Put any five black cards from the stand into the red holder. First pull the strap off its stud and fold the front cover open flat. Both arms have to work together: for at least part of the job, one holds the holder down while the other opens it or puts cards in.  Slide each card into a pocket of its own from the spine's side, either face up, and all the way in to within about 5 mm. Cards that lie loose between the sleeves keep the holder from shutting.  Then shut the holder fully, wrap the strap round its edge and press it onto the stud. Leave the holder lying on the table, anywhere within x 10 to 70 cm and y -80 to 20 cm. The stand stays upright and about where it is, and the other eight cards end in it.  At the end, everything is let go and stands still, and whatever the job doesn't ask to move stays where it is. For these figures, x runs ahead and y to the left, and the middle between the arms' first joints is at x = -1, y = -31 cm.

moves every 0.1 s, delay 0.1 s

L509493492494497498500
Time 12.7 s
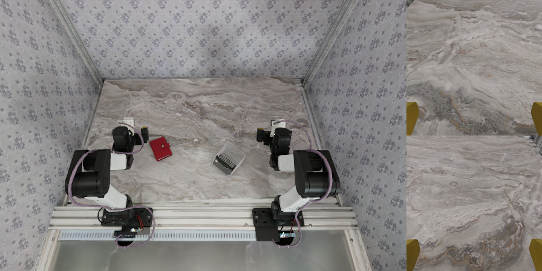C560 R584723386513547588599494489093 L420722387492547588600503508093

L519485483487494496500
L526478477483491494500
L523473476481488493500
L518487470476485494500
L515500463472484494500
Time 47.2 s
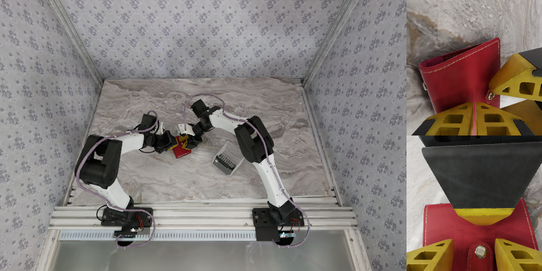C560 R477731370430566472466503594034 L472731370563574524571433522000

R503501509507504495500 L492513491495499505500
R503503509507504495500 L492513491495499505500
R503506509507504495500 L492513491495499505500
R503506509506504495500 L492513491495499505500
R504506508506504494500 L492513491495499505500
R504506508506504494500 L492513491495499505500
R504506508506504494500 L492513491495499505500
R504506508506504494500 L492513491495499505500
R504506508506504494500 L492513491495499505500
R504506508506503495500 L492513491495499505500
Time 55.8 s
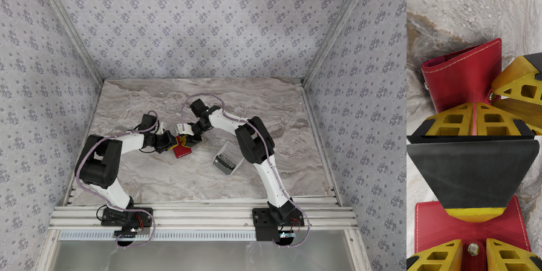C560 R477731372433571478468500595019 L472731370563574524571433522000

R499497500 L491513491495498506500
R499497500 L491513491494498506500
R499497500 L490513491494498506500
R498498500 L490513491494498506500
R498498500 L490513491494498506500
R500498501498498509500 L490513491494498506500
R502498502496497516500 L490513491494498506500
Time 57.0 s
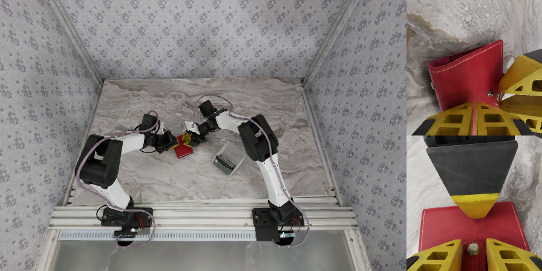C560 R480729372417548471469504595019 L473731370563574524571432521000

R494499501500496516500 L489513490494498506500
R493501501502496511500 L489513490494498506500
R494502500503496509500 L489514490494498506500
R493503500503496509500 L489514490494498506500
R493503500503496509500 L489514490494498506500
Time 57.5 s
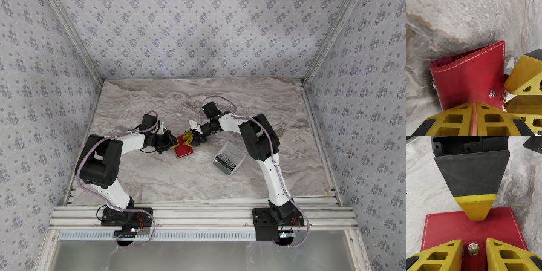C560 R480728372414542470470505595019 L473731371563574524571432521000

R493504500503496509500 L489514490494498506500
R493504500503497508500 L489514490494498506500
R493504500504497506500 L489514490494498506500
R493504500505498503500 L489514490494498506500
R493504500506498502500 L489513490494498506500
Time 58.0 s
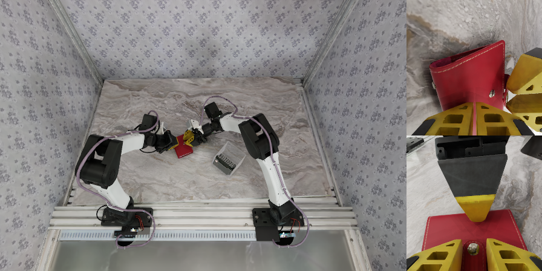C560 R481728372412535468468505595019 L473731371563574524571432521000

R494504501506499501500 L489513490494498506500
R494503501506499501500 L489513490494498506500
R495503501506499500500 L489513490494498506500
R495502501505500500500 L489513490494498506500
R495502501505500500500 L489513490494498505500
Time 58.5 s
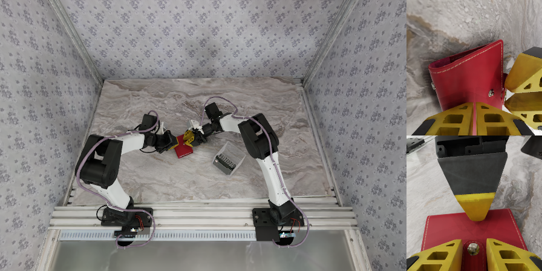C560 R481728373412534468468505594019 L473731371563574524571433521000

R495502501505500500500 L489513490494498505500
R496501501504500499500 L489513490494498505500
R496501501503500499500 L490513490494498505500
R496501501503500499500 L490513490494498505500
R500499501503500499509 L490513490494498506500
R504498501503499499500 L490513490494498506500
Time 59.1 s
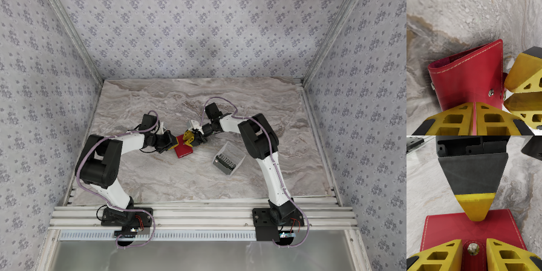C560 R480728373411534468467503594019 L473731371563574524571433521000

R506496502503498499500 L490513490494498505500
R509495503 L490513490494498505500
R513493504499498498500 L490513490494498506500
R516492506497497497500 L490513490494498506500
R519492507496496497500 L490513490494498505500
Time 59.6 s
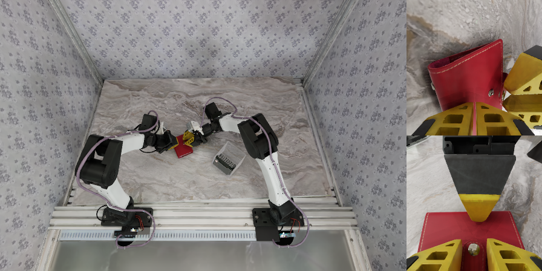C560 R480728372412535467463496593020 L473731371563574524571433521000

R522492507495496498500 L490513490494498505500
R526493508494497498500 L490513489494498505500
R529494508493498498500 L490513489494499505500
R530495509492499497500 L490513489494499505500
R531497510492501497500 L490513489493499505500
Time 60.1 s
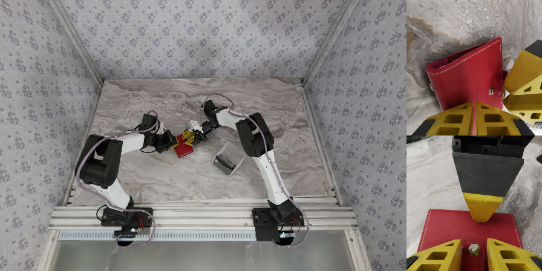C560 R480728373416536460454492589020 L473731371563574525571432521000

R533500510491502496500 L490513489493499505500
R534502511491503494500 L490513489493499505500
R534504511489504493500 L490513489493499505500
R529505508490504492500 L490513489493499505500
R522506503490504492500 L490513488493499505500
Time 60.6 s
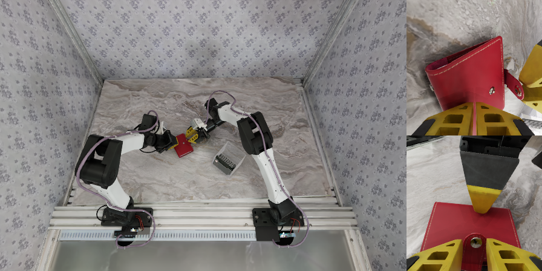C560 R485728377416534458452488587019 L473731371563574525571433521000

R516504498489503492500 L491513488493499505500
R514498496488503493500 L491513488493499505500
R513496496487503493500 L490513488493499505500
R511496494487502494500 L490513489493499505500
R510497493488502494500 L490513488493499505500
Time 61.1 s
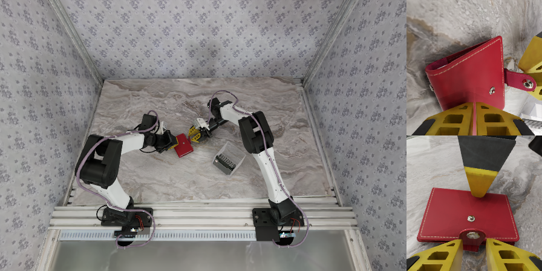C560 R487729378416536459453489588019 L473731371563574525571433521000

R509499492489502495500 L491513488493499505500
R506500491490501496500 L491513488493499505500
R504500491492500496500 L490513488493499505500
R504500491492500497500 L490513488493499505500
R502500494495500498500 L491513488493499505500
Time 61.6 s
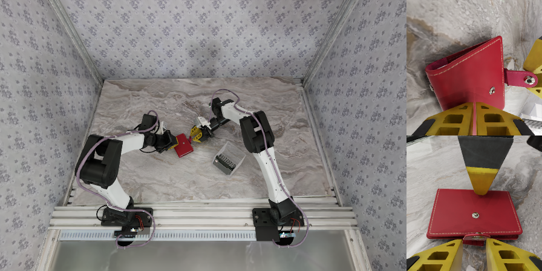C560 R489729377417536458454496589019 L473731371563574525571433521000

R500499498 L491513488493499505500
L491513488493499505500
L490513489493499505500
L490513489493499505500
R498499501 L491513488493499505500
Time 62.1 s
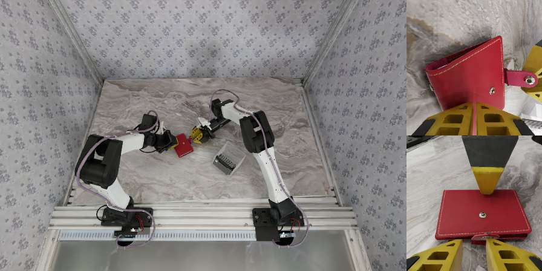C560 R490729376417536457454501589019 L473731371563574525571433521000

R499499501 L491513488493499505500
R499499501 L490513488493499505500
R499499501 L491513488493499505500
R499499501 L491513488493499505500
R499499501 L490513488493499505500
R499499501501500501527 L495503494493499505508
R499499501501500501527 L500492500493499505500
R507498503505500494514 L498490499493499505500
R516497505509501486500 L497487498495499504500
R518496500513501479500 L497484498
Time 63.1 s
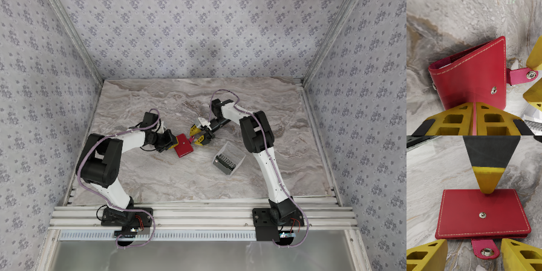C560 R491731376419539457454501589045 L472731371559578521574437525000

R519490496515501475500 L497481498
R511484487517501474500 L488475492500499498500
R504484482518501474500 L478468486502498496500
R499490483498515472500 L470468481503498494500
R500495491480531471500 L469469482506499493500
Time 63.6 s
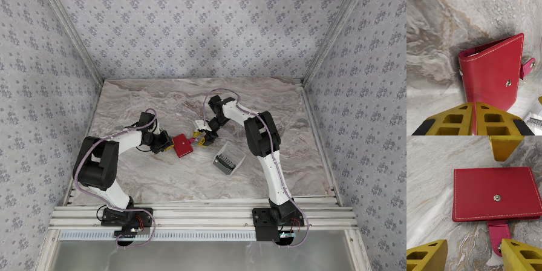C560 R493728370434565464455504589045 L463730366554582520575443534000

R505499501466545471500 L472471485508502491500
R509499504459553471500 L475473487510504490500
R508495504459553473500 L479474489510506489500
R507494504462548476500 L485475492511506489500
R506492504468542479500 L491475495512507490500
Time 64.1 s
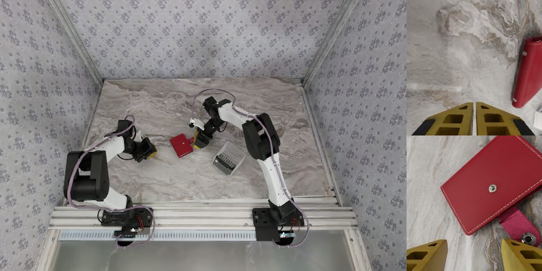C560 R492729370437570465508551586045 L448731359553582521572443539000

R506492504479529485500 L500474499512507490500
R506492503484525488500 L501473503513507491500
R506492503487521489500 L501473505513506491500
R506492503488520490500 L500474505512504491500
R506492504490517491500 L501475505512504491500
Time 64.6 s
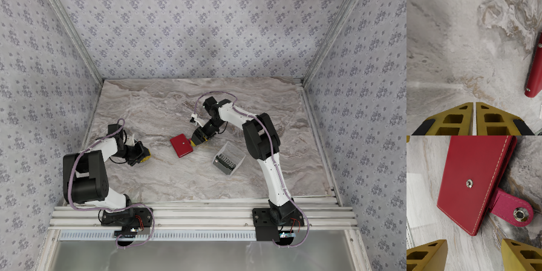C560 R493729370437570465547570555045 L441731355555581521572441538000

R506492504492515492500 L503475506512504492500
R506492504493514493500 L503475507512504492500
R505492504494513493500 L502475507512504492500
R505492503494513493500 L502476507511503492500
R505492503497509495500 L504476508511503492500
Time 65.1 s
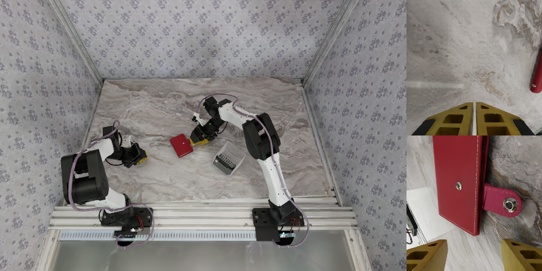C560 R493729370437570465559572538045 L438732353556580521572441537000

R505492503500506496500 L508476510511503492500
R505492503503503497500 L509476510511503492500
R505492503504502498500 L509476511511503492500
R505492504504501498500 L509476511511502492500
R505492503505501499500 L509476511510502492500
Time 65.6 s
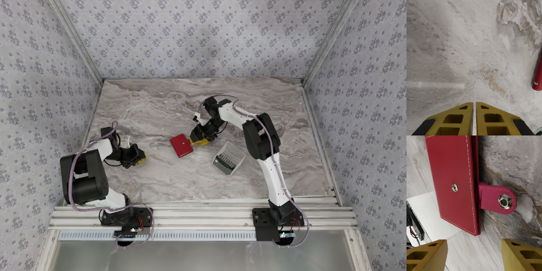C560 R493730370437570465563572530045 L438731353557580521572440535000

R505492503505501499500 L508477511510502493500
R504492503504501500500 L507481510508501494500
R501494504503500500500 L505486508506501495500
R500499502 L503491507503500497500
L501494506
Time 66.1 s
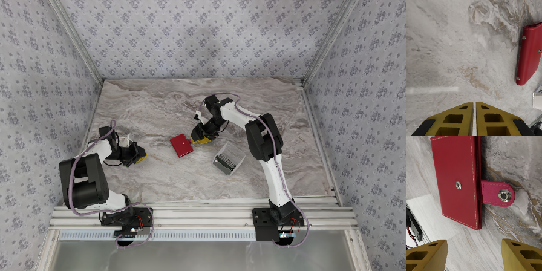C560 R494727370438572469564570532045 L440727354561575525568434530000

L500496505
L500498503
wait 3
R495506497
R491512495500498500500
R486513493
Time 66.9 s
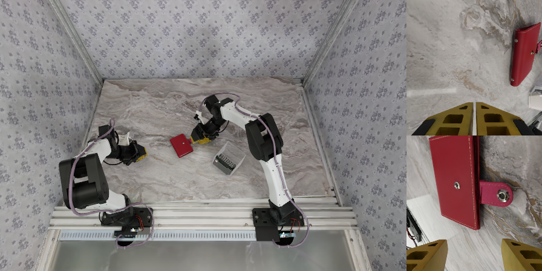C560 R494727371438572469564569533045 L440726355562574527568432529000

R484515490
R482516487
R482516486
R484516487497500498500
R486516487497500498500
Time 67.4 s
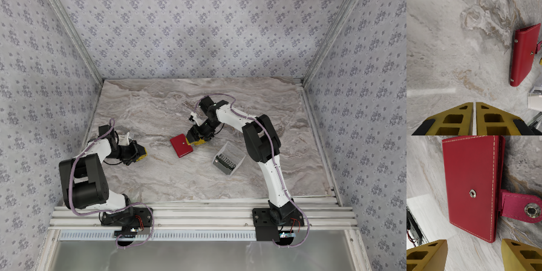C560 R487727368437572469562570535045 L440726355562574527567432530000

R490515490497500498500
R494515492497500498500
R497514493497501498500
R497512494497500498500
R496507492497500498500
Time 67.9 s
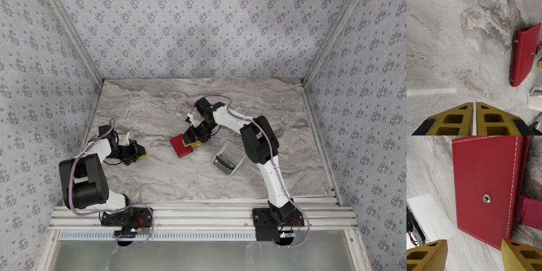C560 R485727367437571469562570535045 L440726355562574527568433530000

R495503491497500498500
R490495491497500498500
R486487492
R487487495
R492493495
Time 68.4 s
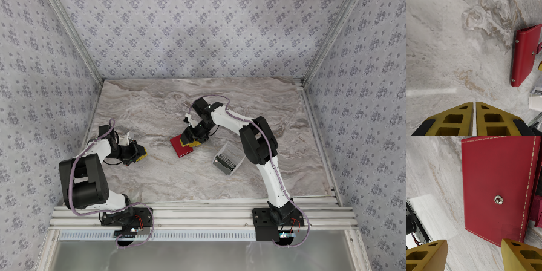C560 R481724366437571469562570535045 L440726355562574527568433530000

R498501494498500498500
R500503495498500497500
R500503495498500498500
R500502495
R499502496
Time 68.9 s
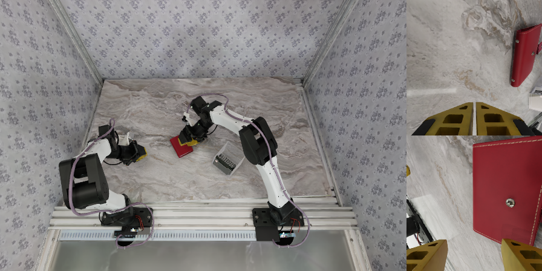C560 R481723366437571469563570534045 L440726355562574527568433530000

R499502496
R499502498
hold
hold
hold
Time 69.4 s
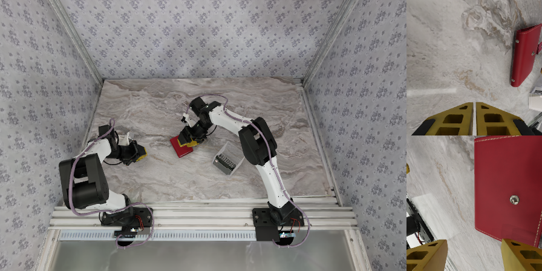C560 R481723364438572468563570534045 L440726355562574527568433530000

R514505506
R525508510
R526508509
R526515509
R521519504
R516520500
R509520498
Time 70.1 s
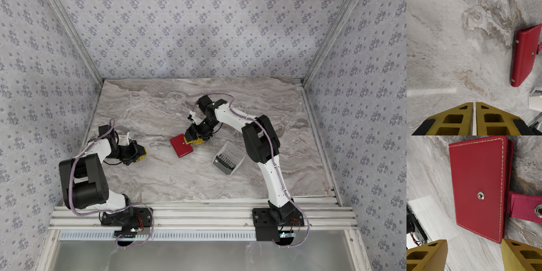C560 R488726368438572469564569533045 L440726355562574527568433530000

R504520497
R499518496
R496518495
R495515496
R493514494
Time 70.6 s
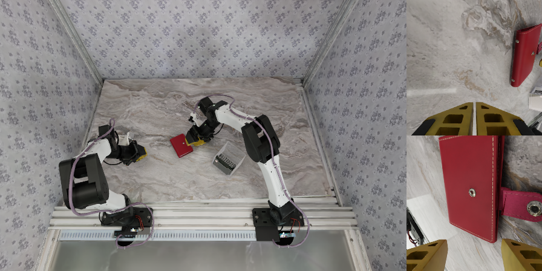C560 R488728368438572469564569534045 L440726355562574527568433530000

R492514492
R492514492
R495514493
R498514496
R500514497
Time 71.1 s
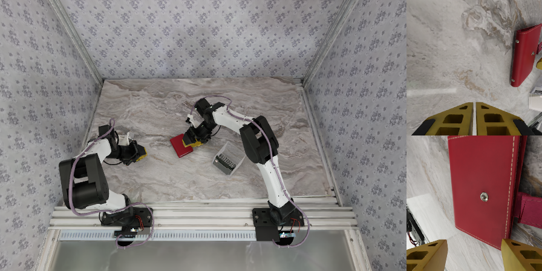C560 R485728366438572469563569534045 L440726355562574527568433530000

R501513498
R501513498
R501513497
R501512498
R501511498
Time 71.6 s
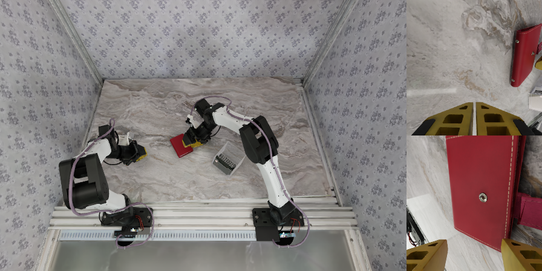C560 R485728366438572469563570534045 L440726355562574527568433530000

R500511498
R501511498
R501511498
R501511498
R501511498
R501511498
R501511498
R501511498
R501502499
R502494500
R508495503
R512496506
R515496507
R513496506
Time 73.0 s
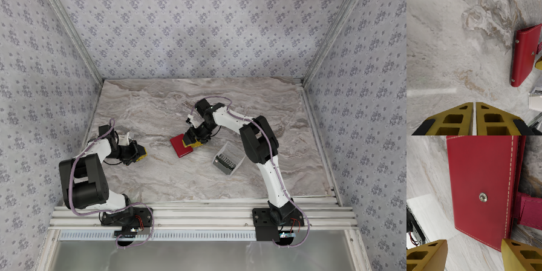C560 R485728366437571468563570533045 L440726355562574527568433530000

R513496507
R511496506
R511495506
R512495507
R512495508
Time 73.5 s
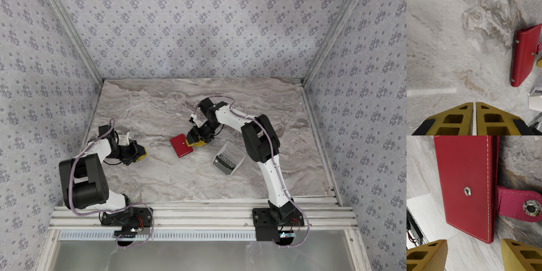C560 R490729368438572468564570533045 L440726355562574527568433530000

R510495507
R507494505
R504493504
R503492503
R502492503
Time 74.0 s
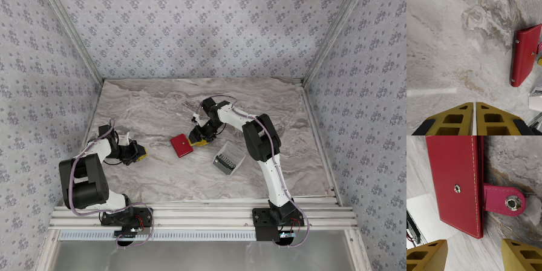C560 R491730369438572468564570532045 L440726355562574527568433530000

R502492504
R502493504
R502495502
R502498500
hold
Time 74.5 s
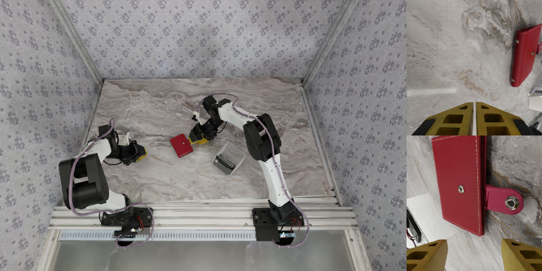C560 R492728370438572468564570534045 L440726355562574527568433530000

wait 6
R497504499
R495509498
R491511496
R488512495
R486511492
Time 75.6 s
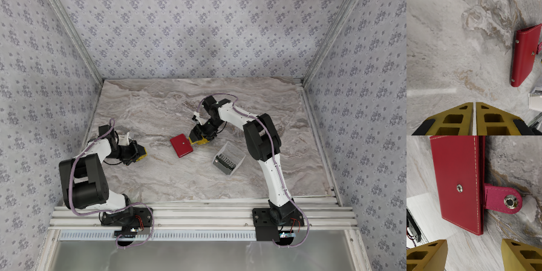C560 R492728370438572468563570534045 L440726355562574527568433530000

R485510489
R487510489
R491510491
R492510492
R492509492
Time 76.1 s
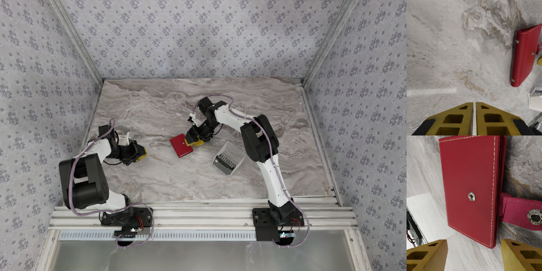C560 R488729368438571468562570535045 L440726355562574527568433530000

R491510490
R492510490
R495510492
R497510494
R499510495
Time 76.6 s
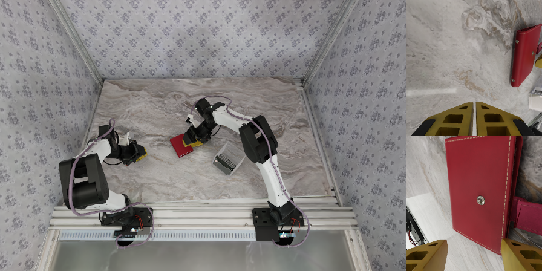C560 R485729367438571468562570534045 L440726355562574527568433530000

R499510495
R499510495
R499510495
R499509495
R500509495
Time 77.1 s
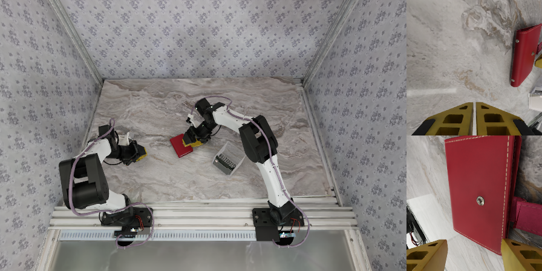C560 R485729367437570468562571533045 L440726355562574527568433530000

R500509495
R500510495
R500510495
R500510495
R500509495
R503510496
R505510498500500498500
R507510499
R509510500501500497500
R511510501501500497500
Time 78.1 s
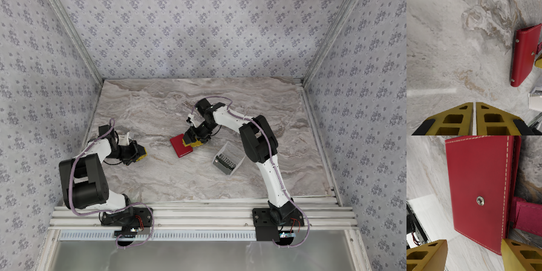C560 R485729367436570468562572532045 L440726355562574527568433530000

R513509502501500497500
R509505503502500498500
R508503503
R507503503
R507502504
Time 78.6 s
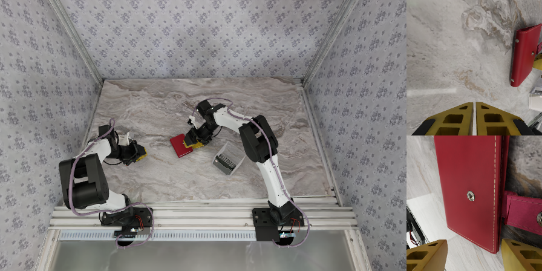C560 R486731366437570467563571531045 L440726355562574527568433530000

R506501504
R506501504
R505501503
R503499503
R501498502
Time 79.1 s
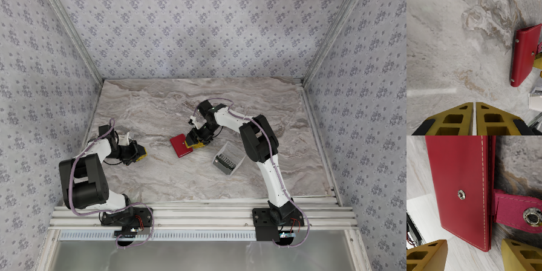C560 R488732367438571468564570532045 L440726355562574527568433530000

R500497501
R499497500
R499497500
R499497500
R499497500
R499497500
R499497500
R499497500
R498497500
R496496500
R495496500
R494496500
R494496500
R493496500
R494496500
R494496500
R494496500
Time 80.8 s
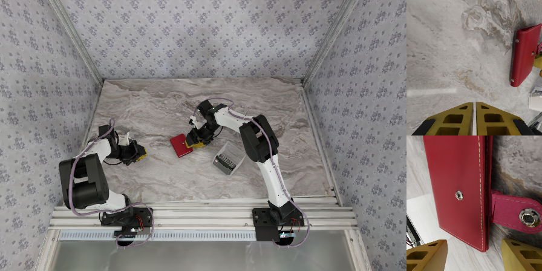C560 R488732367438572468564570532045 L440726355562574527568433530000

R494496500
R494496500
R495497500
R496497501
R497497503
R498497503
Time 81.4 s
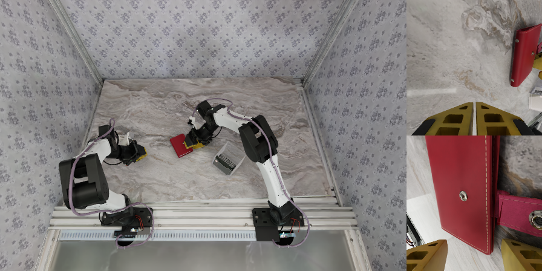C560 R487732366438572468564570532045 L440726355562574527568433530000

R499497503
R500499501
R500500501
hold
R498499499
R496500498
R494500497
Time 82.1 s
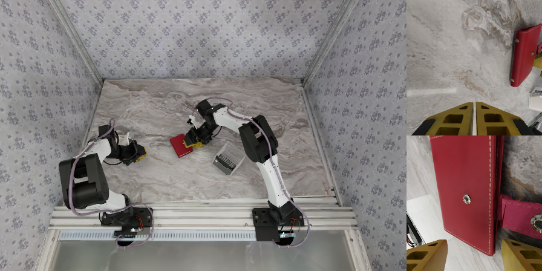C560 R486731367438572469564570532045 L440726355562574527568433530000

R492500496
R494500497
R497500499
hold
hold
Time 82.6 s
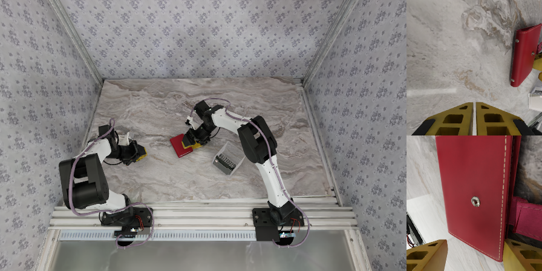C560 R484731366438572468564570532045 L440726355562574527568433530000

hold
R499498499
R498495498
R496491497
R495486496
R490479496
R487473495
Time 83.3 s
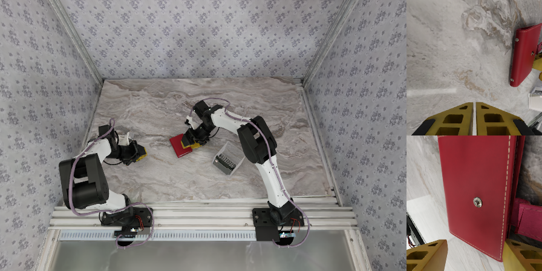C560 R483730366438572469564570533045 L440726355562574527568433530000

R490477495
R496485494
R502493493497500498500
R504497494497500498500
R504497495497500498500
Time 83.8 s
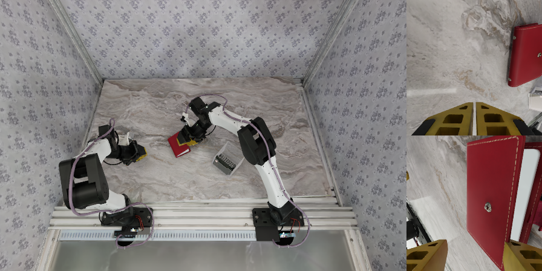C560 R479725366437571470563570534045 L440726355562574527568433530000

R503497495498500498500
R503497496
R502498497
R501498498
hold
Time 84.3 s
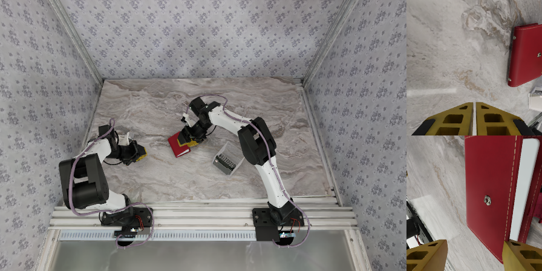C560 R480724365438572469564570533045 L440726355562574527568433530000

hold
hold
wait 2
R491496499500502500500 L499500499
R483492498500504500500 L497500498500499500500
R475488499500503501500 L497500497500498500500
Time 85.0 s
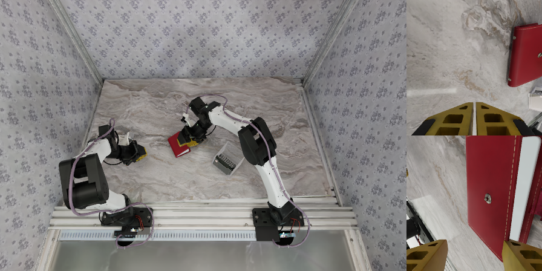C560 R480724365438572469565569532045 L440726355562574527568433530000

R471485501 L497500496501498500500
R467485503 L496500495500497500500
R467495501 L496502493500496499500
R466510497496502497500 L498504492498497499500
R466525494494502494500 L499505492498498499500
